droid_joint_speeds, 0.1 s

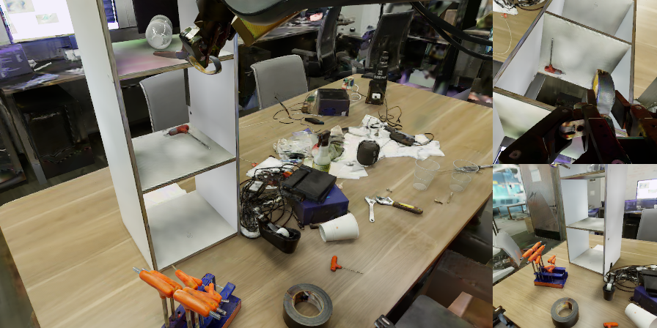R joints -5 -19 16 -111 -10 126 1, 582 94 672, 56 -13 -82, -15 96 -25, 16. Camera 61 432 836, 65 -54 -53, -63 -77 0

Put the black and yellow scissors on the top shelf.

[0.02, 0.45, 0.03, 0.46, -0.17, -0.04, 0.05, 1.00]
